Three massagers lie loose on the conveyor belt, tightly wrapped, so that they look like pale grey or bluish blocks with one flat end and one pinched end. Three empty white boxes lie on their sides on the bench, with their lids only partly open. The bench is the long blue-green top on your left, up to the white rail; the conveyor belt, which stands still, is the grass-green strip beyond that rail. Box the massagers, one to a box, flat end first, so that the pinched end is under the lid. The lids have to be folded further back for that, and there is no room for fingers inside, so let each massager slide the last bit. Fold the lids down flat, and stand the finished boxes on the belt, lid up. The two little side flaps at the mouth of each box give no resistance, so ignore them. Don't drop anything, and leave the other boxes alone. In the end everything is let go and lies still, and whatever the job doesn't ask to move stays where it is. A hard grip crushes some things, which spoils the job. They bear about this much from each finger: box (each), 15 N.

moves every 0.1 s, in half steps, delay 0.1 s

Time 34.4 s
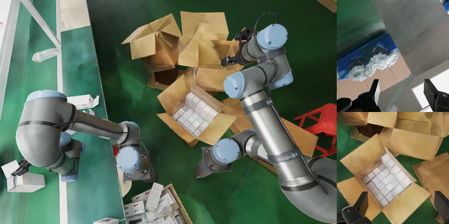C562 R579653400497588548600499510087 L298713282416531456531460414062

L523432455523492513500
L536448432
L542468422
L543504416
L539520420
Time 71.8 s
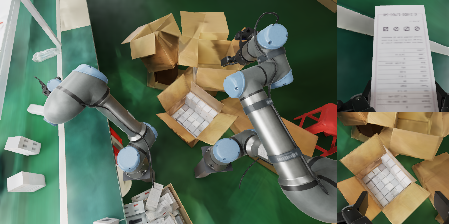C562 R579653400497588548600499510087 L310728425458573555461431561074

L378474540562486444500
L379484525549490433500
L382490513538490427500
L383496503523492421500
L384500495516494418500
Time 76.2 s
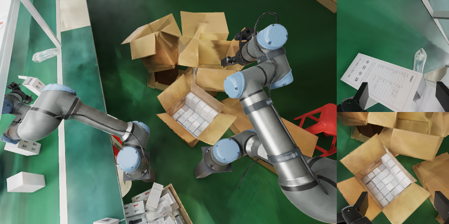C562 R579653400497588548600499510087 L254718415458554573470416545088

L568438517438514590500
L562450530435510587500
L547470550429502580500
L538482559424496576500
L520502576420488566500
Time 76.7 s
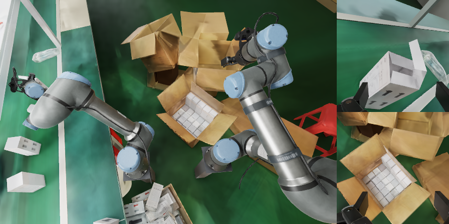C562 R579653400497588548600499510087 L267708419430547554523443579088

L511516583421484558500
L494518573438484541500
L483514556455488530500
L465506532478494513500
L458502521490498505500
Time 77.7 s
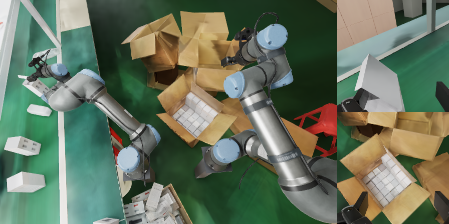C562 R579653400497588548600499510087 L261709441408534520528521594088

L511492534469510508500
L508500529481506506500
L507502526486506503500
L505504527493504502500
L504504529
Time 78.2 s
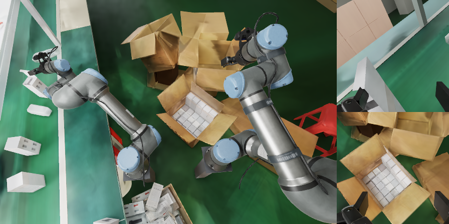C562 R579653400497588548600499510087 L264708448408534520533540586088

L505510532
L506518534
L507520528
L505518521
L503508510
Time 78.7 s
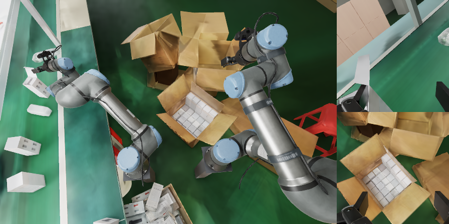C562 R579653400497588548600499510087 L265712455408534520534541585088

L500502504
hold
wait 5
L510498497
L521498495
L540506472500498494500
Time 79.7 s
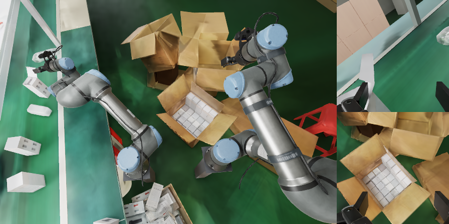C562 R579653400497588548600499510087 L266713456408534520534541585088

L550508453500494487500
L544524412504488474500
L528534387505484465500
L517546363505480459500
L514546362505480457500
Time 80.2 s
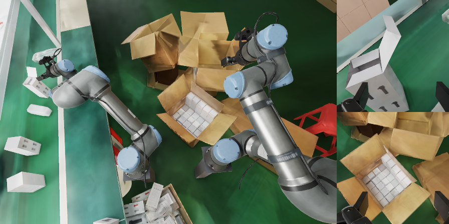C562 R579653400497588548600499510087 L275719439414549514534534588088

L513548357505476457500
L512548359505476457500
L512548359501474458500
L512548359501474458500
L511542374501476464500
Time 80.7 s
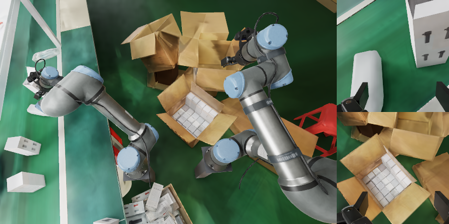C562 R579653400497588548600499510087 L277729410432573503527522594088

L512538389501478468500
L507524424500486478500
L506516449499490485500
L501504479500496494500
L502500490
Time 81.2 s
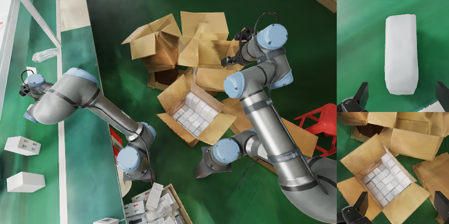C562 R579653400497588548600499510087 L279737388451587493517517597088

hold
L501496498
hold
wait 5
L499506502502500494490
L499512502505500487490
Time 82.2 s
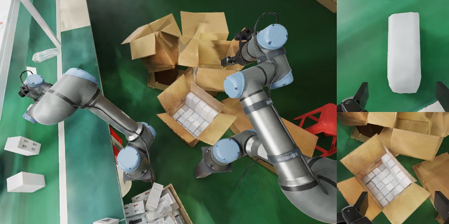C562 R579653400497588548600499510087 L280737387452587494516516597088

L497526501509500469491
L497542501514502456500
L496552500514502456500
L497556501512502464500
L497556501506500479500
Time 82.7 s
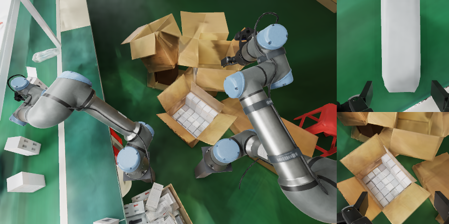C562 R579653400497588548600499510087 L279744387475597502520503598078

L497554501502500490500
L500542500
L500532500
L502518501
L502512501
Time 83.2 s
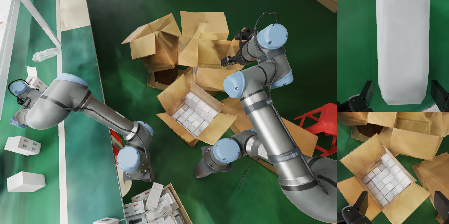C562 R579653400497588548600499510087 L279752387481598504520500598078

L502506501
L502506501
L502506501
hold
hold
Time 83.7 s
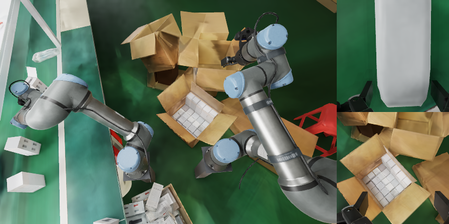C562 R579653400497588548600499510087 L279753388482598503520500598078

hold
hold
L500500500500500500460
L500500500500500500460
L500500500500500500460
L500500500500500500460
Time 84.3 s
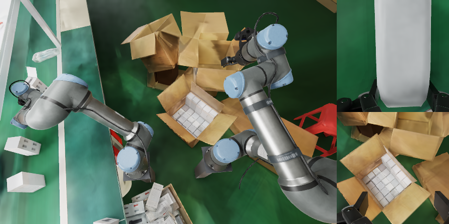C562 R579653400497588548600499510087 L279754388482598503520500598058

L500500500500500500460
L500500500500500500460
L500500500500500500460
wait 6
L500492500502498501490
L500486500
L494468504511476504490
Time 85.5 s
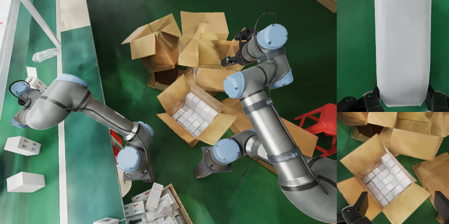C562 R579653400497588548600499510087 L279754388482598503520500598054

L487450506520456510490
L477438510535426515490
L474440512545414517490
L471440515555404514490
L472440513558406511490
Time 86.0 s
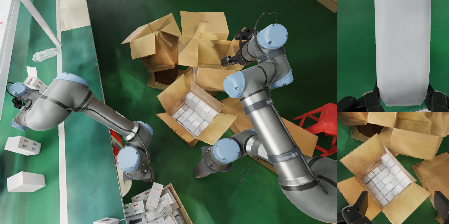C562 R579653400497588548600499510087 L276746389472595512481482597054

L471438515564408507490
L471438515564408505490
L472432517570412503490
L472428517570414501490
L471424519574416498490
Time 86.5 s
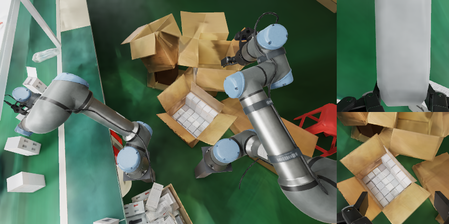C562 R579653400497588548600499510087 L270732393450581529426442533054

L471422519576416497490
L473416522579420495490
L474414522581424496490
L472412524585428496490
L472410524589432495490
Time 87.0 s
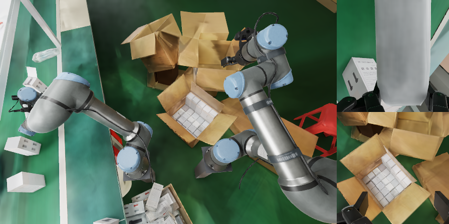C562 R579653400497588548600499510087 L264718397433565535427448456054

L475424521583442495490
L478432518572452495490
L484452513550468498490
L488466510535480498490
L494484504515492499490
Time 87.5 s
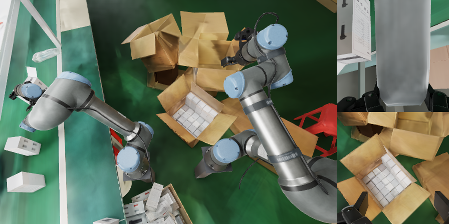C562 R579653400497588548600499510087 L259701402419546536458495410054

L497488503506496500490
L500492500
L499492502
L498492499
L498492499
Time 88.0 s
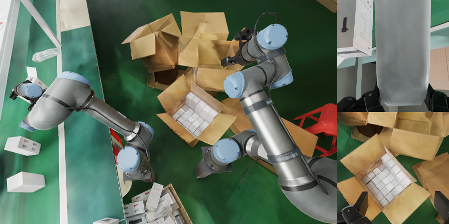C562 R579653400497588548600499510087 L259700402418545536460500408054

L500494500
L500494500
L500494500
L500496500
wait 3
L498486506493500508490
L495472513486498514490
L491444531469494527490
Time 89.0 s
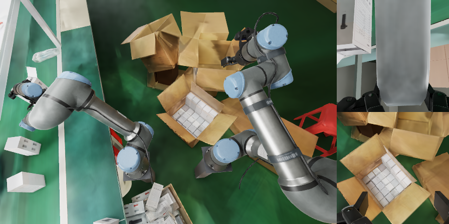C562 R579653400497588548600499510087 L259699402417544535460499408054

L488430544455490534490
L486424561459486534490
L485434567474484529490
L485456580506484519490
L484470588525484514490
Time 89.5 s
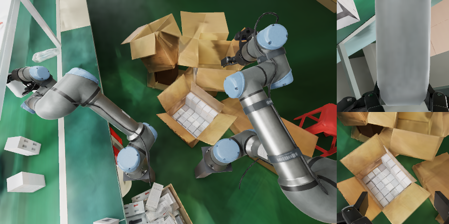C562 R579653400497588548600499510087 L255681414405528517474467409054

L485492584545490506490
L486504578551492502490
L491524552541498498490
L494528538531498497490
L499536515514500497490
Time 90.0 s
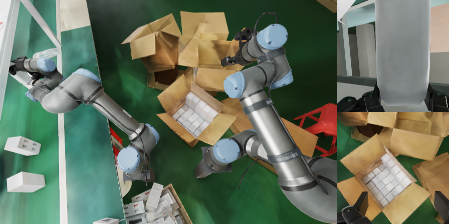C562 R579653400497588548600499510087 L253679430403518517482495402054

L499536508505500498490
L499552502
L499572502
L499588502
L500592500
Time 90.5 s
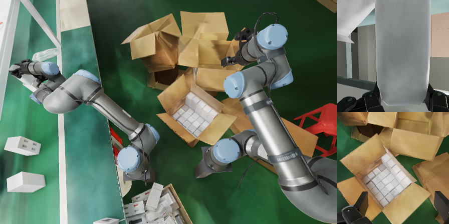C562 R579653400497588548600499510087 L252688432403518518482500402054

L500594500
L500594500
L500586500
L500580500
L500558500
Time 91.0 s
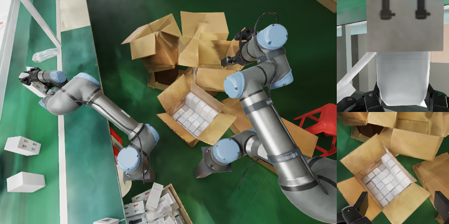C562 R579653400497588548600499510087 L252705432403518518482500402054

L500544500
L500522500
L500516500
L500508500
L500508500
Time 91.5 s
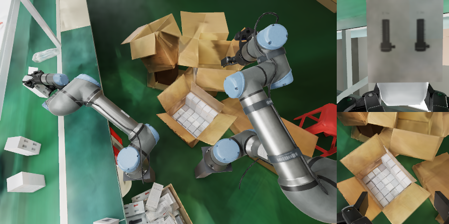C562 R579653400497588548600499510087 L252711432403518518482500402054

L500508500
L500506500
L500504500
hold
hold
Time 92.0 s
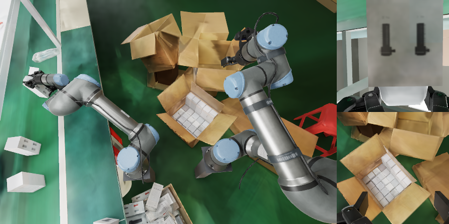C562 R579653400497588548600499510087 L252712432403519518482499402054

L500500500500500500514
L500500500500500500508
L500500500500500500508
hold
hold
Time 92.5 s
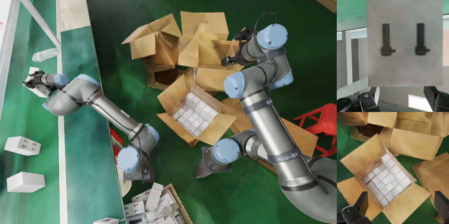C562 R579653400497588548600499510087 L252712432403519518482499402062

hold
hold
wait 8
L511498498496500499500
L522496498491502496500
L555488497475506493500
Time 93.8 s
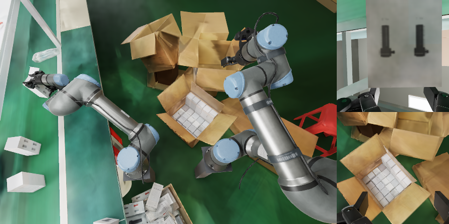C562 R579653400497588548600499510087 L253713432403519518482499402062

L576478497466508489500
L581484513454512491500
L567496527453512495500
L536516556450516502500
L518528571450516507500
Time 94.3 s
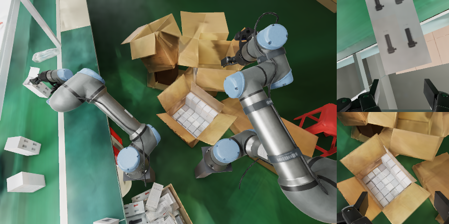C562 R579653400497588548600499510087 L268712434406530517473470408062

L480524565467512507500
L458518542482506502500
L453490510523492496500
L465472495548482490500
L482446470548484490500
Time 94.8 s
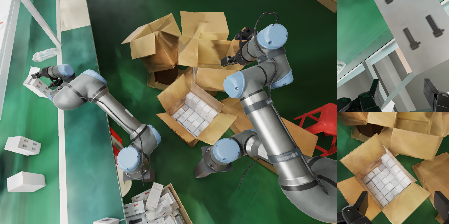C562 R579653400497588548600499510087 L262714444407531517470460413062

L485422456527492495500
L486430429509498499500
L485454415
L482490406
L483512410
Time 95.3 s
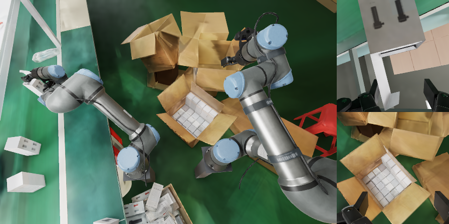C562 R579653400497588548600499510087 L259703430407531517475477406062

L485528432
L490528453
L495524479
L498530489
L500524496
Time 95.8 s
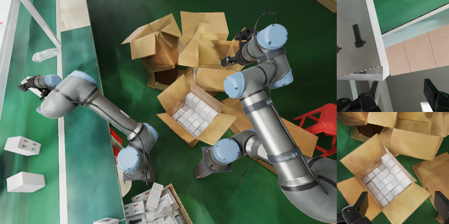C562 R579653400497588548600499510087 L256709418406531517475477406062

L499518497
L501510498
L500506500
hold
hold
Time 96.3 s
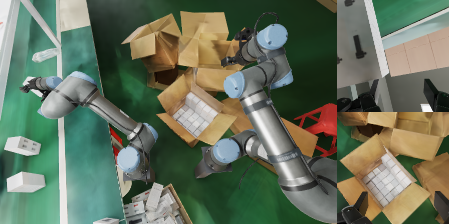C562 R579653400497588548600499510087 L256711418406531517475477406062

hold
L504492500500500500526
L510482497500500500526
L534462494500500500525
L557446491500500500512
L575446488
